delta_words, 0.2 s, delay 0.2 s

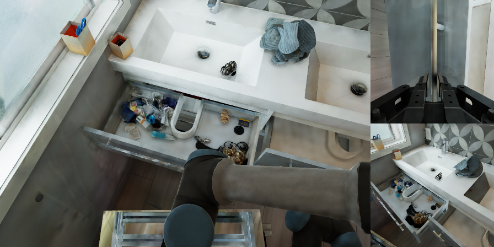R 481 923 206, 15 60 78, 19 -79 58, 15. Camera 814, -2 90 44, 100 2 0

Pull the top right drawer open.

R left 19 up 1 near 57 tipaway 0 close 1
